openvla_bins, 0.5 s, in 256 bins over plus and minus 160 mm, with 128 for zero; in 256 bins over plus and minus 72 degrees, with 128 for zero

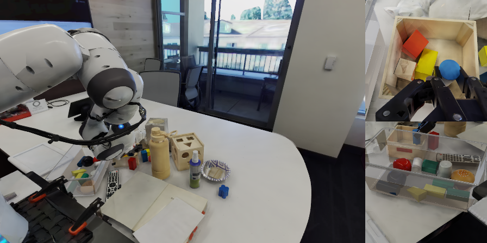R -284 172 1011, -15 44 88, 97 -9 21, 27. Camera 653, -1 -90 -44

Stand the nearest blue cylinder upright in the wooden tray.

128 127 127 128 128 128 115
